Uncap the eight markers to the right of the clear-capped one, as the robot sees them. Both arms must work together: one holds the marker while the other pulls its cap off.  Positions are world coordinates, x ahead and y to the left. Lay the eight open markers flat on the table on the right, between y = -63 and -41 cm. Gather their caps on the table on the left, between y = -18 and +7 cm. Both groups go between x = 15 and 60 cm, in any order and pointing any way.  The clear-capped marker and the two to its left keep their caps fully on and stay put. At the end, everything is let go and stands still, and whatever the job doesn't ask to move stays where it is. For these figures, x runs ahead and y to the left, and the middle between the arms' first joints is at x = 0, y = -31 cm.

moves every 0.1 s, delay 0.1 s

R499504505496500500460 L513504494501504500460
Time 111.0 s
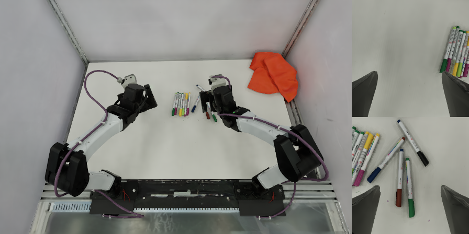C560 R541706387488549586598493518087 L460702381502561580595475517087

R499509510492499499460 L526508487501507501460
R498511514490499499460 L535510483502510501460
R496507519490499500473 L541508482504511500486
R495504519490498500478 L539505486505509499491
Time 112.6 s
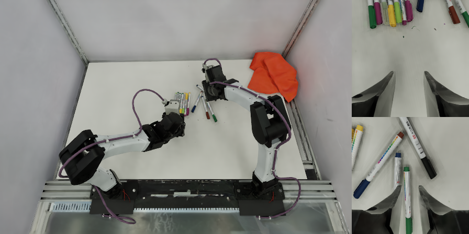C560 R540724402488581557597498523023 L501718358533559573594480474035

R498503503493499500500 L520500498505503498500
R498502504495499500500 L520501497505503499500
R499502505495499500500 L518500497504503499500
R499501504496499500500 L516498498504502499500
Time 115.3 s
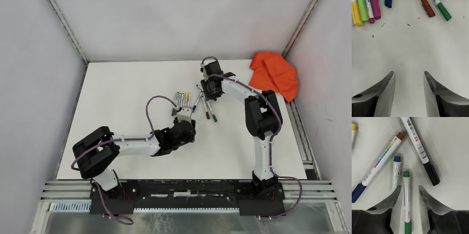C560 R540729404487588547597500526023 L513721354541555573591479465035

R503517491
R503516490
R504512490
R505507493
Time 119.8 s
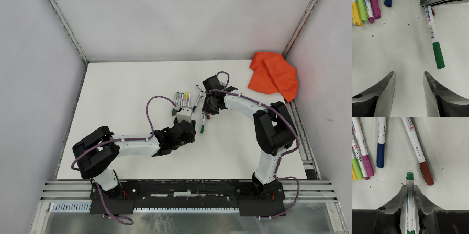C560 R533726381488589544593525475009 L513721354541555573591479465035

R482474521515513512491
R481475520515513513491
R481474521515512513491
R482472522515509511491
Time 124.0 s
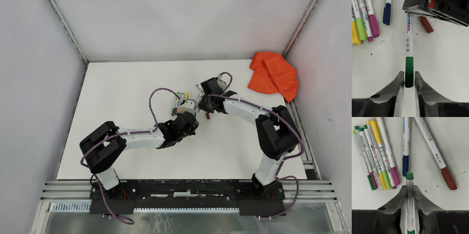C560 R528721385486580559584541464009 L516720361541555573591480464011

R514489518510509494491 L492500479496504502491
R520485526514513491491 L488499471495505504491
R525482532517516489491 L484499465494506504491
R530478537520518487491 L483501460493506505491
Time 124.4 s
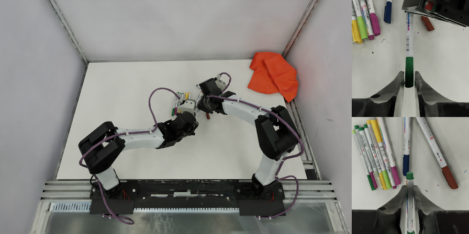C560 R527721385488580559585540465009 L516719361541556572591481464011

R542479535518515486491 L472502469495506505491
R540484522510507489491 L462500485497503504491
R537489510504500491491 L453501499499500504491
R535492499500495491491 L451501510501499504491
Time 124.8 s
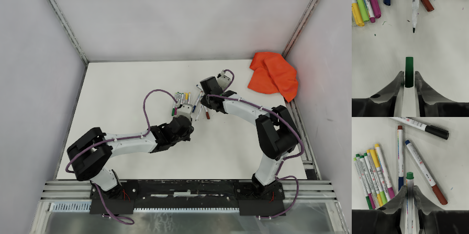C560 R535718392503573568585535460009 L509718354542560567590482459011

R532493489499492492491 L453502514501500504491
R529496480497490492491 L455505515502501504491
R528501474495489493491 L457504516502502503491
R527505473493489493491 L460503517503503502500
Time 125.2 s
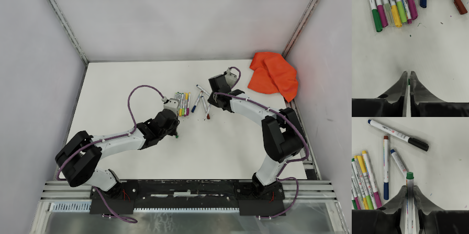C560 R544716391505573568589528464009 L494718361537562569592487463000

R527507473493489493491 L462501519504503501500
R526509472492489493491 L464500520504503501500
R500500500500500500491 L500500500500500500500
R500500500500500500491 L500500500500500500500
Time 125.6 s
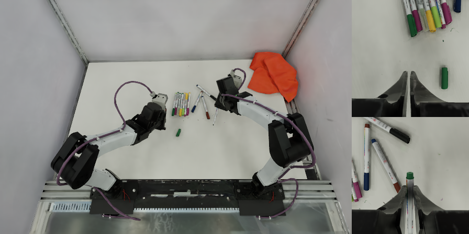C560 R551717386504577564593521469009 L481720369533562571593491465000

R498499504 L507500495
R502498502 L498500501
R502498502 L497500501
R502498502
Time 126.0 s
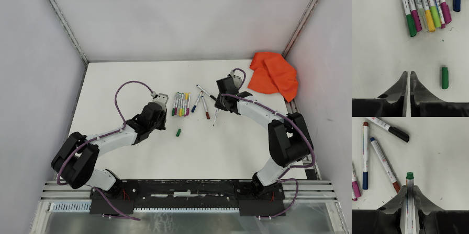C560 R550718386503577564593521469009 L483720368534562570593491463000

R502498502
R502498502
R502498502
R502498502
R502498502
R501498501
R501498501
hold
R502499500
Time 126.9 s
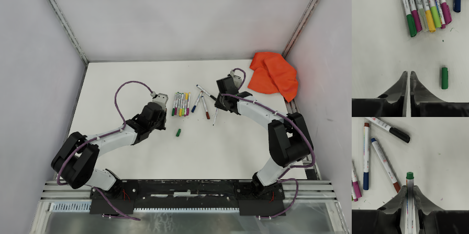C560 R550718386503577564593522469009 L483720368534562571593490464000

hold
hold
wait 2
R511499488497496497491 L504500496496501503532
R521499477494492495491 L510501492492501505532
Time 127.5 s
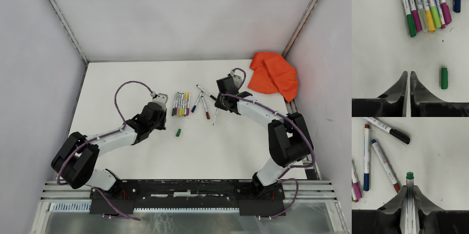C560 R551717386504576565593522469009 L483720368534562570593490464003

R528499469492489493491 L512501490489501507527
R530508463489485492491 L517501490488501508500
R528519460487482491491 L515507487486502509500
R526528457485481490491 L512511484484501511500
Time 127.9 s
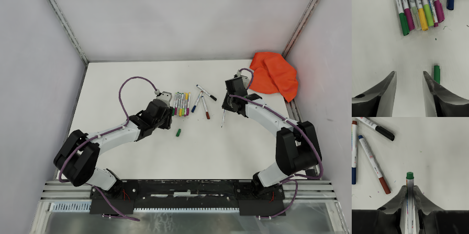C560 R559714381505577564595516473009 L487718367532568566593491464032

R524536459484480490491 L511512483483501511500
R520537464485480491491 L511511483484501511500
R516536469487481493491 L510511483485501511500
R510529476489484495491 L505510485487501509500
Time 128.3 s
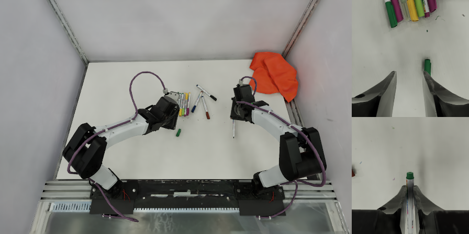C560 R568723371505584554599504484009 L491720364528578556593493463032

R504524484493487498491 L506511484487501510500
R500521490497491500491 L506511485487501510500
R500522492498493501491 L510511485486502509500
R499521492497494501491 L508510486488502508500
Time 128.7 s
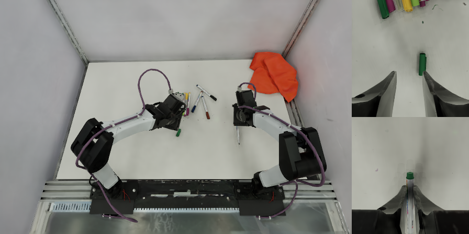C560 R571728367505586550600499492009 L493721362523584549593495464032

R498514496498495502491 L504511486488502508500
R496509498498496502491 L503511486489502507500
R496509496497496502491 L504512487489502507500
R496510495496496502491 L504512487489502506500
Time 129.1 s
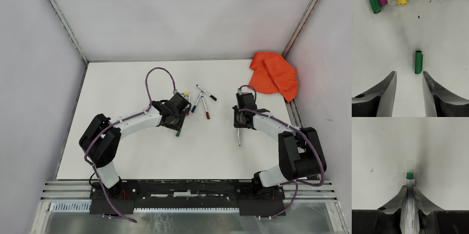C560 R572731366505586551600499493009 L495724360518590541593498464032

R496510494496496502491 L504512488489502506500
R496510493495496502491 L504510489490502506500
R497510493495497501491 L503507490492502505500
R498508495496497501491 L502504490494502503500
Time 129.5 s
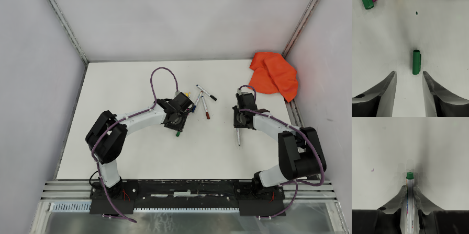C560 R572732366503586551600500494009 L496727359514593535593499463032

R499505496 L501503490495502503500
R500502497 L501502491495502502500
L502502493496502502500
L501502496497501501500
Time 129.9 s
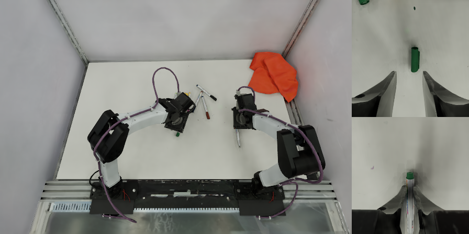C560 R571734365501587549600501497009 L497727357513594532593500462032

L500502497
hold
hold
hold
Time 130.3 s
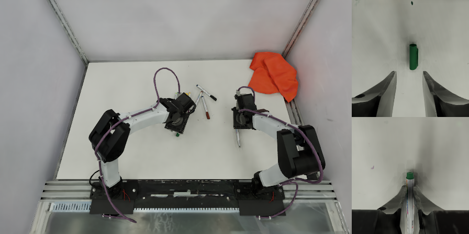C560 R571734365501587549600501497009 L497727356512595529592500462032

hold
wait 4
L501503502
L503505502
L504508502
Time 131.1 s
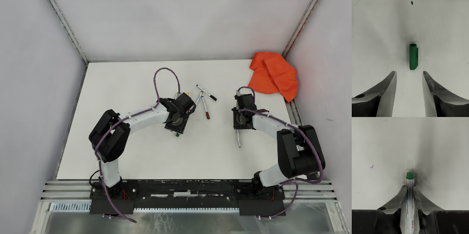C560 R571734365501588548600500497009 L497728356512595529592500462032

L505509503
L505509503
L504508503
L503509503
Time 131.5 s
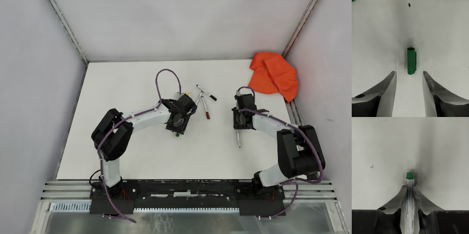C560 R571734365501588548600500497009 L498730356512595528592500462032

L502510502
L501509501
L499510500
L498512499
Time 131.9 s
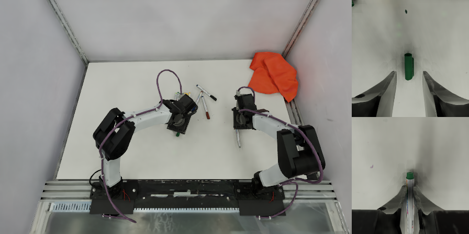C560 R571734365501588548600500497009 L499731358513595530592499462032

L497514498
L495516497
L494517496
L494517495
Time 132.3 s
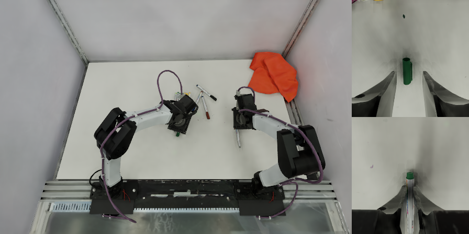C560 R571734365501588548600500497009 L500733358514594530592499462032

L494514496
L494512496
L494510496
L494509496
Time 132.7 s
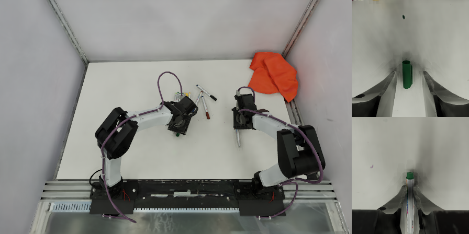C560 R571734365501588548600500497009 L500735358514594530592499462032

L494509496
L493509495
L494508496
L500500500500500500500
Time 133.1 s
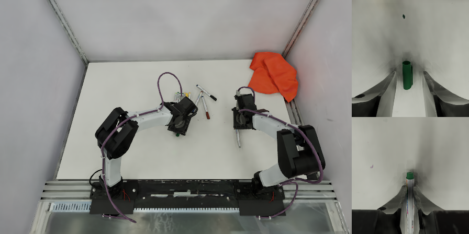C560 R571734365501588548600500497009 L499735358514594530592499462032

hold
L500499500
L500498500
L500497499
L499496499
L499495499
L499494499
L499494499
L499493499
L499492499
L499491499
L499491499
L499491499500500500468
L499491499500500500468
L499491499500500500480
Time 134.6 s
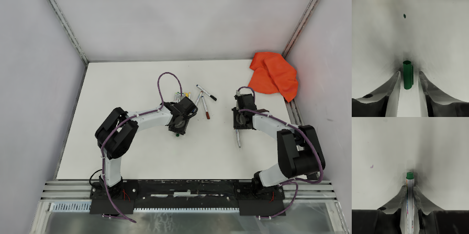C560 R571734365501588548600500497009 L499735358513594530592499462017

L500491500500500499489
L500491500501500499489
L501491501501500499489
L502469502
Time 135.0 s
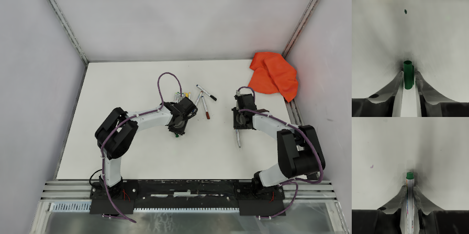C560 R571734365501588548600500497009 L498735357512595529592500462013

L504447504
L491447509502500498490
L475459512
L457481511
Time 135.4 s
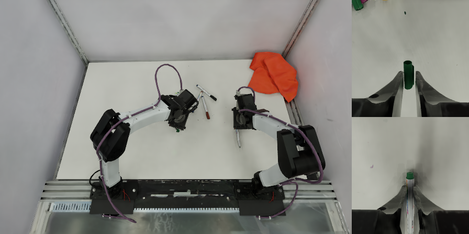C560 R571734365501588548600500497009 L499722358515594531592498462013

L448498514497500503490
L447507513497501504490
L450510510497503503490
L465508506498504502490
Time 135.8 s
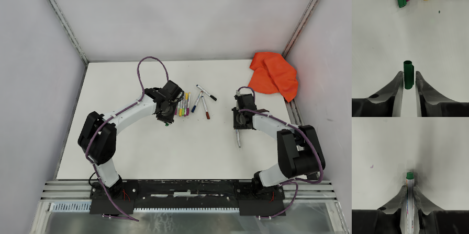C560 R571734365501588548600500497009 L485717364513594532594498466013

L466507508499505501490
L464508510500505501490
L458510512499505501490
L466509512500504501490
